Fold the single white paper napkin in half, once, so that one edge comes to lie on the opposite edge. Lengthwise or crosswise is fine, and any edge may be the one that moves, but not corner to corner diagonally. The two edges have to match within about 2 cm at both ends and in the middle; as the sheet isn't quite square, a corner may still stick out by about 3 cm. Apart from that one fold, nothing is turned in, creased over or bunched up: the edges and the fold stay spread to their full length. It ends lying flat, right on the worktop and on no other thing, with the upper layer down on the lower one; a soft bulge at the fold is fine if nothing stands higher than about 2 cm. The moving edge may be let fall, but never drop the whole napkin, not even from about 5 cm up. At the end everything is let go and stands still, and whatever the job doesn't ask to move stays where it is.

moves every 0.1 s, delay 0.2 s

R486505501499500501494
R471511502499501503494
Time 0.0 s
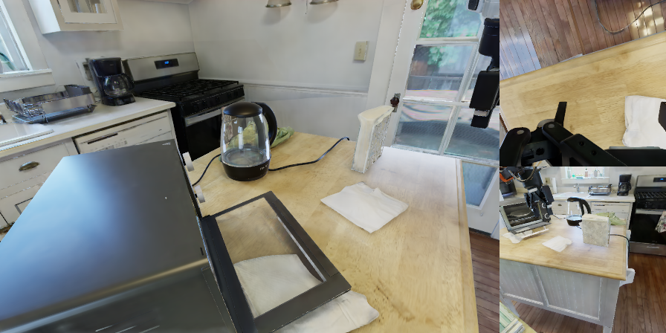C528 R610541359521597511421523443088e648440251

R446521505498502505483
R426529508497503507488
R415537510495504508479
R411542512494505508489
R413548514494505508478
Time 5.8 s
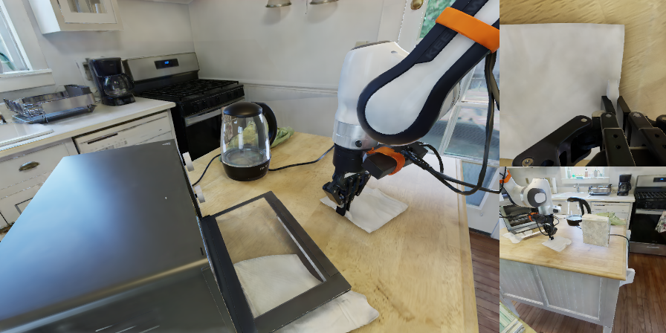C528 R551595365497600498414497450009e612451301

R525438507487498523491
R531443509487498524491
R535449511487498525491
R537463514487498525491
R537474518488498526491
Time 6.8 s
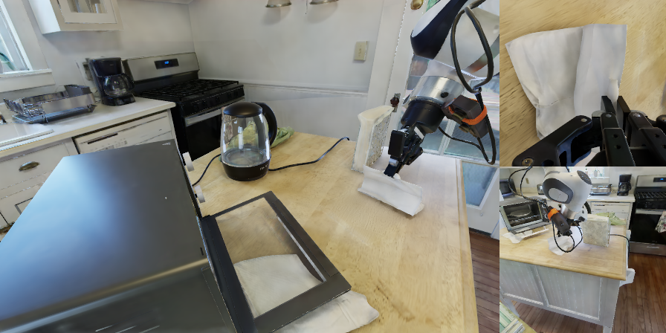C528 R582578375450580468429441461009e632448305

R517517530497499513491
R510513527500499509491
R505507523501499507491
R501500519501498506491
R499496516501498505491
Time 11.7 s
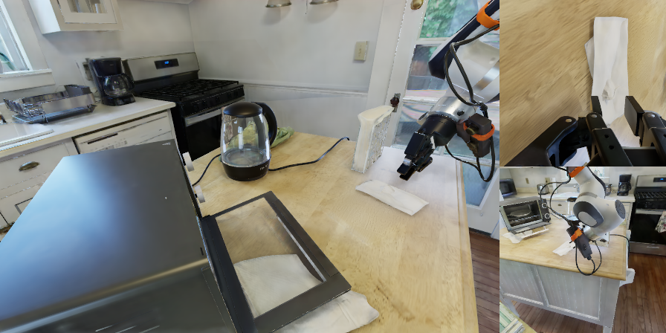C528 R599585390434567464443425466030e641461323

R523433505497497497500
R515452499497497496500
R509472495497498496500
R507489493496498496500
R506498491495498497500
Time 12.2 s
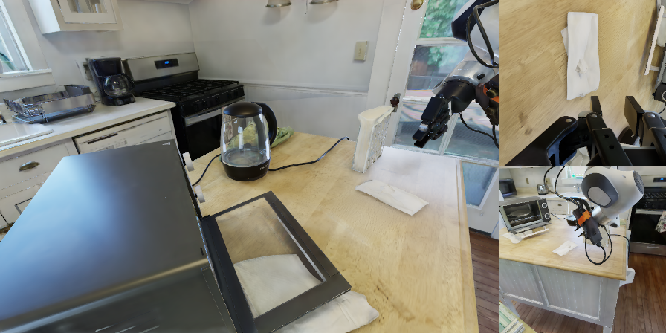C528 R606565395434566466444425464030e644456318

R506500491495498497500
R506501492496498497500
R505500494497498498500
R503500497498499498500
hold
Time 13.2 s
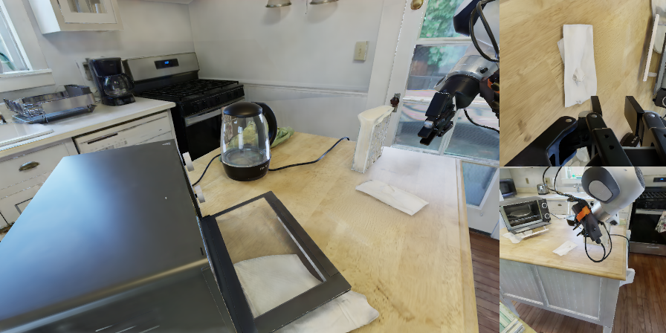C528 R608563393436567462442426466030e643455317

hold
hold
hold
hold
hold
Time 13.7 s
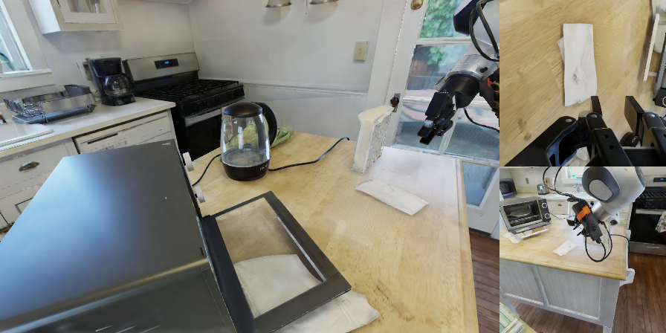C528 R608563393436567462442426466030e643455317

hold
hold
hold
hold
hold
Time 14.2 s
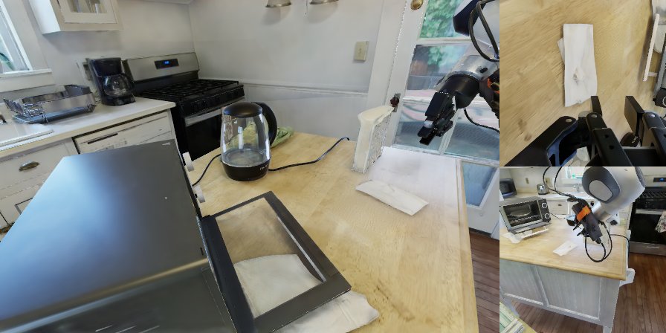C528 R608564393436567462442426466030e643455317

hold
hold
hold
hold
hold
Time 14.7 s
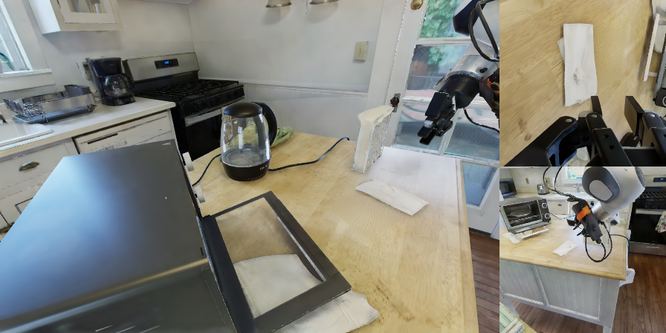C528 R608563393436567462442426466030e643455317

done
